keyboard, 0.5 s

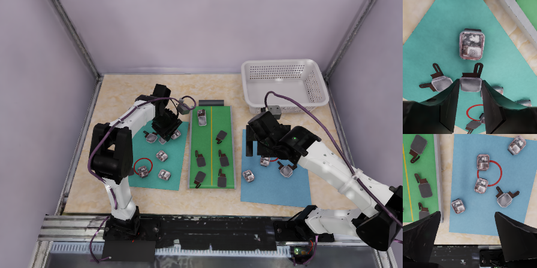R 190 770 393, 2 80 59, 100 -1 -1, 87. L -176 901 528, 20 96 18, 66 1 -75, 33. Camera 954, -3 86 51, 100 3 0

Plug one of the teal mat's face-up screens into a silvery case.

L> f10 x15
